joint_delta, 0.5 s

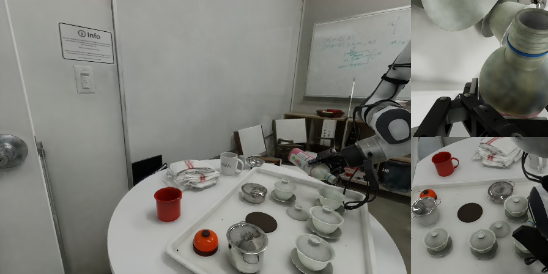R joints -36 36 4 -127 124 132 -111, 558 -200 125, 83 23 -52, 25 67 70, 67. Camera 425 611 435, 61 -75 -26, -77 -64 2

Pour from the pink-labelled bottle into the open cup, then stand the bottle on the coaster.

R505505500510483517531460
